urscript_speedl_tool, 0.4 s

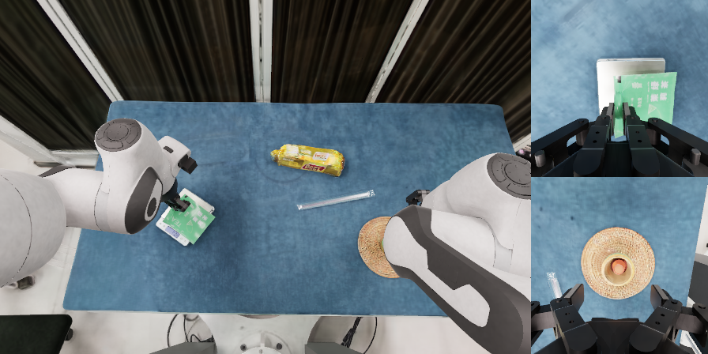R 309 707 161, 0 100 0, 2 0 -100, 75. L -227 772 252, 0 100 -2, 83 -1 -56, 9. Camera 851, 0 92 38, 100 0 0

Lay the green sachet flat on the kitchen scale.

speedl(in_tool([0.000, 0.000, 0.000, 0.00, 0.00, 0.00]), a=5) # right
rq_move(30) # right
speedl(in_tool([-0.002, -0.013, 0.031, 0.00, 0.00, 0.00]), a=5) # left
rq_move(255) # left
